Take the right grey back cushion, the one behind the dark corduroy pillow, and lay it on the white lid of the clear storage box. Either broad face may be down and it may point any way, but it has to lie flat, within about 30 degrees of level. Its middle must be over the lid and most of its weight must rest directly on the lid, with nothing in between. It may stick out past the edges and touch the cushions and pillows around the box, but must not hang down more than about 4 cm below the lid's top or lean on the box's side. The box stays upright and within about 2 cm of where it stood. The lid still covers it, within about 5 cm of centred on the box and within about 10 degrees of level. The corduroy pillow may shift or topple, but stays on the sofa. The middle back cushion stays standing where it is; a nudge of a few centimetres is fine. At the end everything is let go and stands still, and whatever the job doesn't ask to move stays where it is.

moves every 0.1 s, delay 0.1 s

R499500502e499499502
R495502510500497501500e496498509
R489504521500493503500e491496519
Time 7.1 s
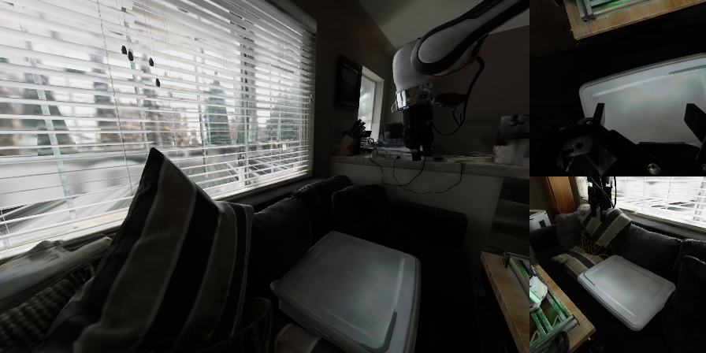C513 R626524401516598485417506445087e672426311

R481507536500488505500e484494532
R475511552501484506500e476494545
R470516566501481506500e467494558
R467522578502478505500e457498567
R465528588503475503500e448503574
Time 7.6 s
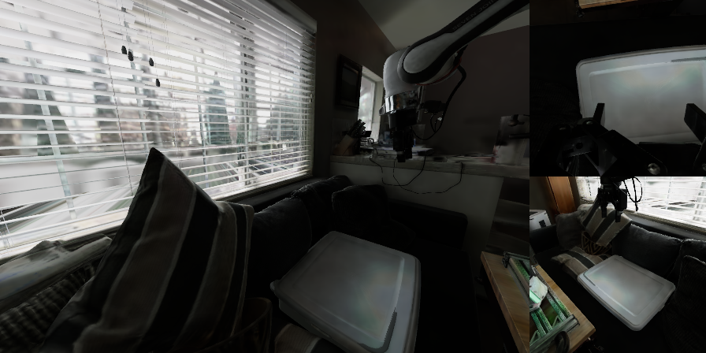C513 R620528415512599491427503432087e667425321

R464535597505472501500e439510577
R463540605506469498500e431519578
R464544610508466495500e425528577
R465546614510463492500e419539572
R464545615513460488500e415548564
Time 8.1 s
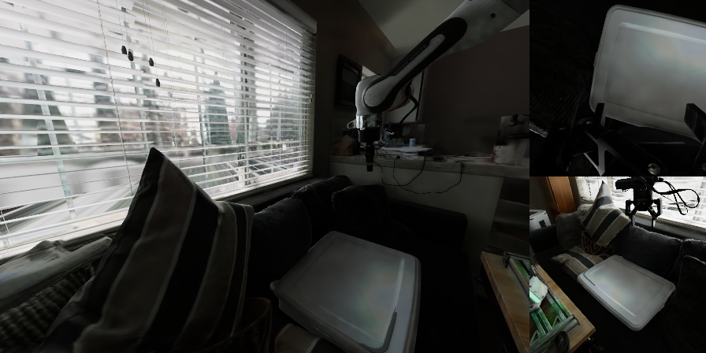C513 R607543452514599507461512409087e644431346

R461541614515458484500e414557555
R456536610516455480500e415565546
R450531603517453477500e418572536
R443525595518452474500e423576527
R436520584518452473500e429579518
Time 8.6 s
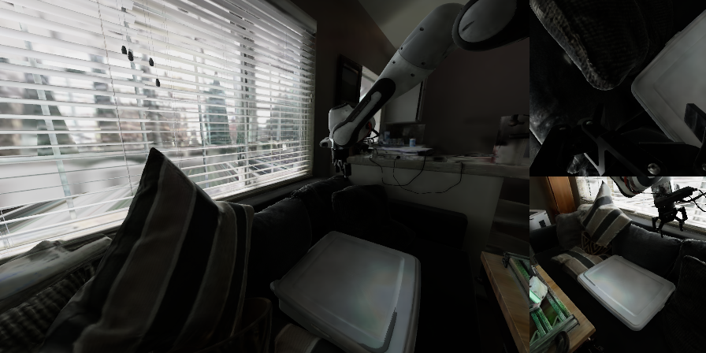C513 R593557488523590537521532408087e617450362

R430516572517453472500e437579511
R426512559516455472500e446577506
R425510546515458473500e455572502
R428508535514462475500e464565499
R435507525512468479500e472556498
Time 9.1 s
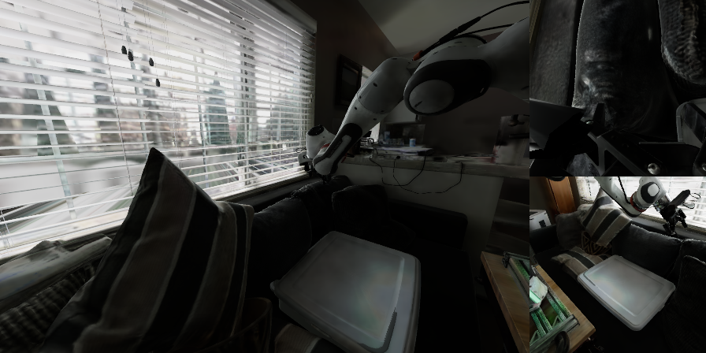C513 R567564506521573565576530442087e598473365

R447504518510474483500e480545498
R463501514507482489500e487533499
R479497512505489494500e493520500
R490494510503494497500
R495493509502497499500
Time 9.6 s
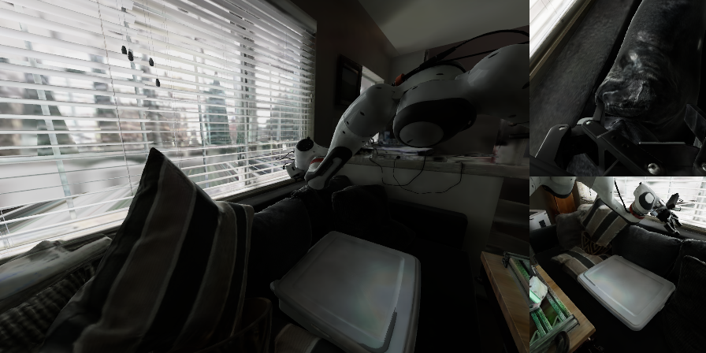C513 R554567509516565574590521463087e592485364

R496493507
R496494505
R496496505
R497497504
R498499503
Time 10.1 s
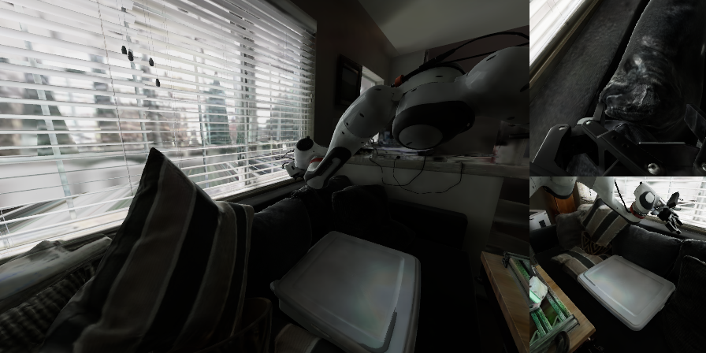C513 R553566510515564575591521464087e592486364

hold
hold
hold
hold
hold
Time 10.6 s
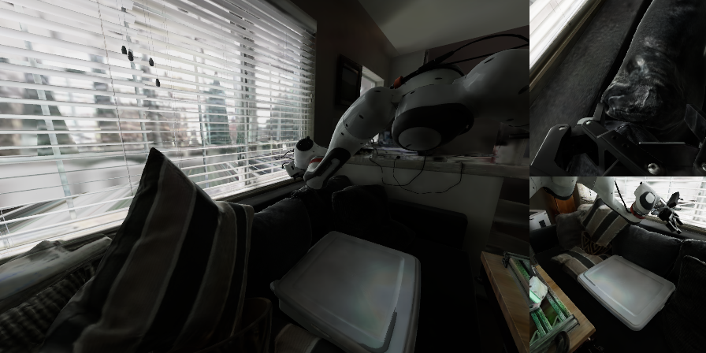C513 R553566511515564576591521464087e592488364

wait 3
R498507503504501497500
R495514506507501494500
R494522511510502492500
R494528514512503491500
R496532518512504492500
R498532521511504492500
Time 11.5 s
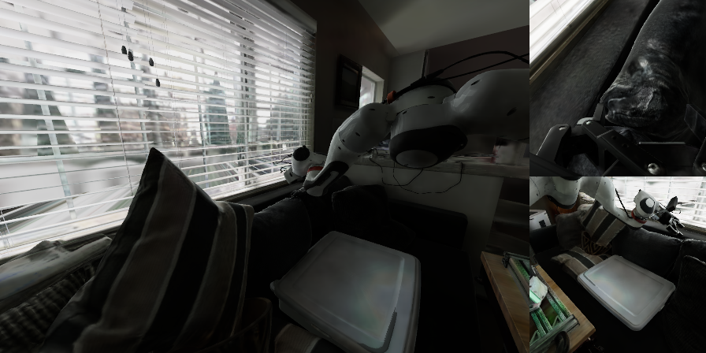C513 R552573514520556580593517466087e591499366

R501531524509504494500
R504529526507503497500
R507525528506502499500
R509519527504502500500
R507511520504502500500
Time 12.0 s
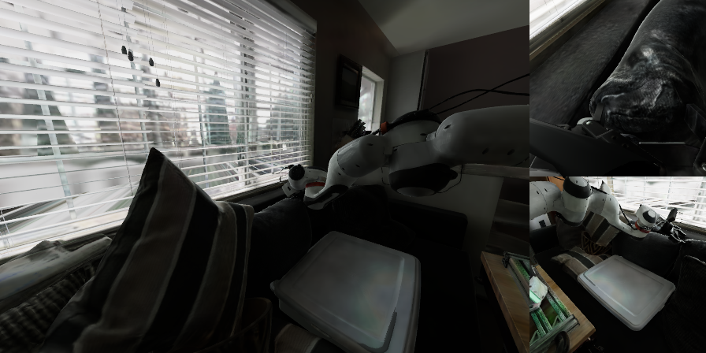C513 R554586521523550583593513466087e595515372

R506507517503502500500
R505504514503503501500e521511520
R505503512503503501500e521509519
R504501510503503501500
R505500510502503501500
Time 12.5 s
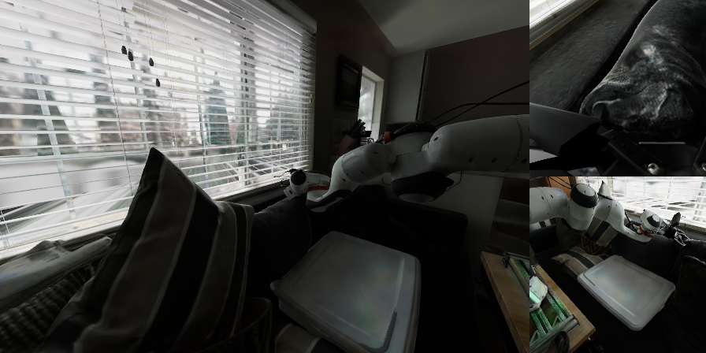C513 R556589526523549584593513466087e602521379

R505501508502503501500
R506503507502503501500
R507504507502502501500
R507505507
R507505505
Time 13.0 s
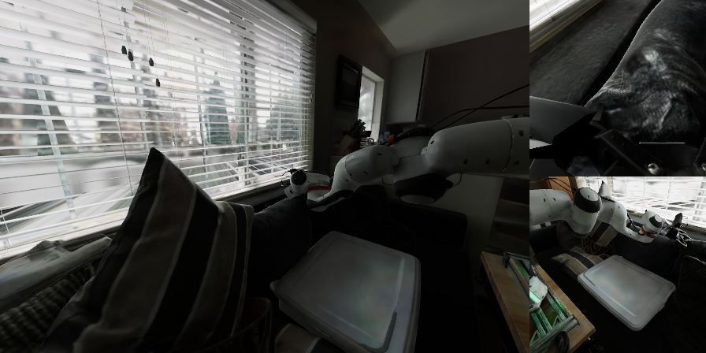C513 R557589529523549584593514466087e606523382

R507505503501503501500
R507504502501503500500
R507504501501503500500
R506504501501503500500
R506503501
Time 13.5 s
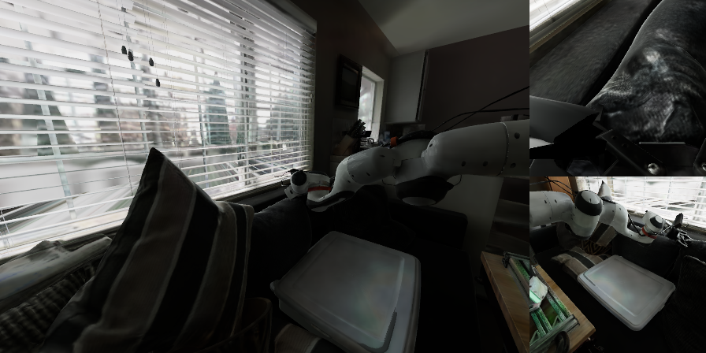C513 R557590530523548584593514466087e609525384

R506503500501503501500e503499503
R506502500e501498502
R505502500
R505502500
R505502499
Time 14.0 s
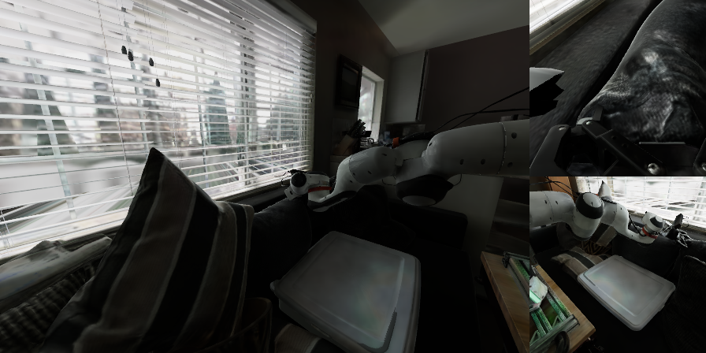C513 R558590530524547585593515465087e611526385

R504502499
R504503499
R504503499
R503502499
R503502499
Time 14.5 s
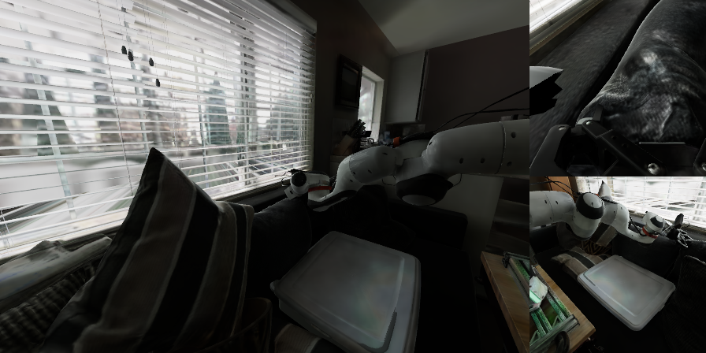C513 R558590530524548585592516465087e611525385

R503502499
R503502499
R503502498
R503502499
R503502498
R503503498499500499460
R503502498499500499460
R501503498499500499460
R499504497499500500460e497499498
R503506498499500500460
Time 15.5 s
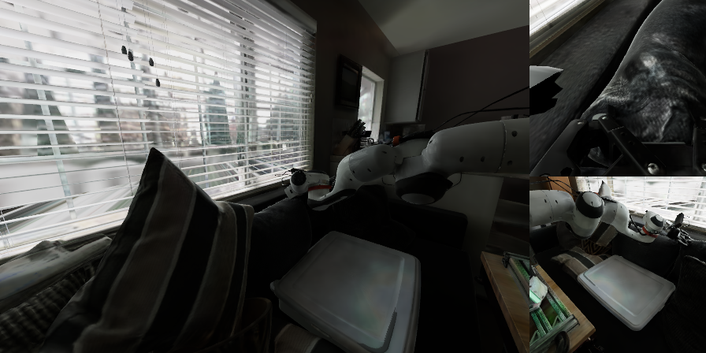C513 R557589530524548585592516465056e610525385

R506506500499501499460
R507507500499500499460
R507507500499500499460e500501499
R507507500499500499460
R506506500
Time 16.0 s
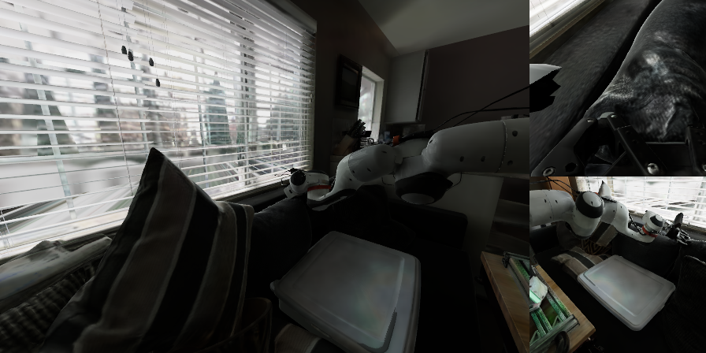C513 R557589530524548584592516465052e609524385

R506506500
R506506500
R506506500
R514494499498502500490
R521482497497504502490
R528470497496506504490
R535458498496507506490
R541446503497508508460
R547436508499508510460
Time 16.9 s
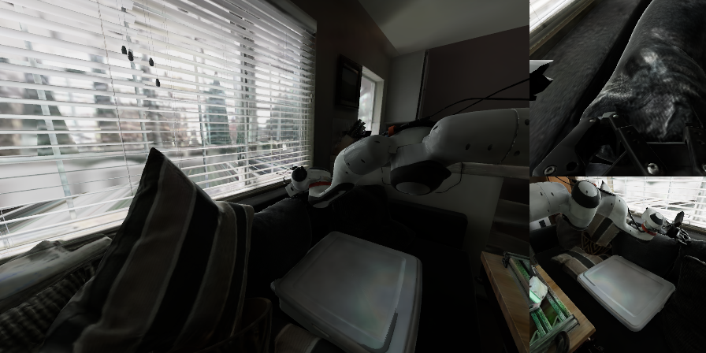C513 R561586527526552581590518460048e603513381

R541442510500506508460
R546437514500506510460
R552433518500506511460
R547440519500505509460
R553435523499506510490
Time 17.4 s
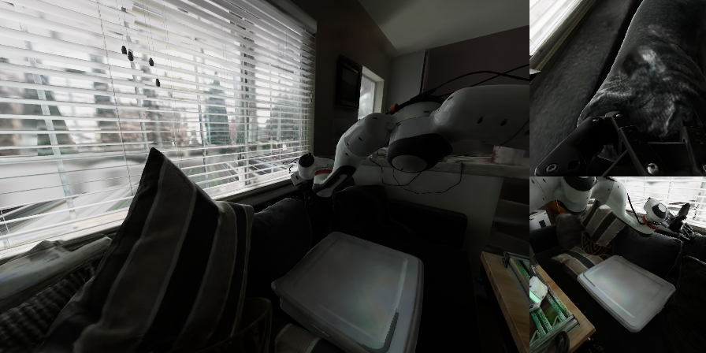C513 R567575527523556579586526456044e600500378

R547448522499504507490
R552442526498504508490
R547452525499503506490
R553443529497504507490
R550453527498503505490
